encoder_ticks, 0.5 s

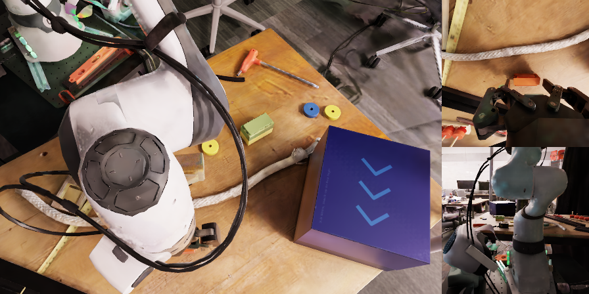R joints 0 38 -17 -96 13 132 22, 661 -171 25, -1 0 -100, 70 71 -1, 82. Camera 779 -190 588, -30 35 -89, 75 66 0
2048,2475,1860,960,2193,3551,2304,82

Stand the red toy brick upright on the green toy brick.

2046,2485,1862,960,2199,3561,2300,78
